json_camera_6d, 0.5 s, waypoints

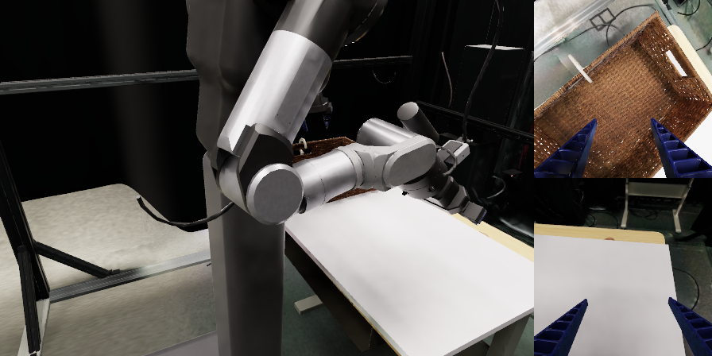R 399 70 772, 68 36 63, 53 35 -77, 103. L 175 -177 1272, 30 69 66, 94 -8 -34, 69. Camera 594, 0 -90 -43
{"right": {"position": [0.399, 0.070, 0.772], "rotation": [0.500, -0.865, -0.044, 0.530, 0.346, -0.774], "gripper": 0.103}, "left": {"position": [0.175, -0.177, 1.272], "rotation": [0.181, -0.716, 0.675, 0.938, -0.081, -0.337], "gripper": 0.069}}

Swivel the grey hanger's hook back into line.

{"right": {"position": [0.399, 0.070, 0.772], "rotation": [0.500, -0.865, -0.044, 0.530, 0.346, -0.774], "gripper": 0.103}, "left": {"position": [0.160, -0.199, 1.318], "rotation": [-0.086, -0.578, 0.812, 0.987, -0.162, -0.011], "gripper": 0.057}}
